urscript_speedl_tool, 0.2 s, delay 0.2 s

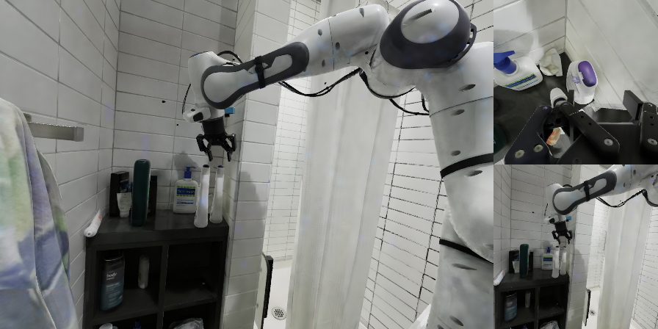R -98 41 696, 18 86 47, 98 -10 -19, 71. Camera 583, 1 7 100, 99 -10 0

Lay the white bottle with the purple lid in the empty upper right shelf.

speedl(in_tool([0.004, -0.001, 0.006, 0.00, 0.00, 0.00]), a=5)
rq_move(51)
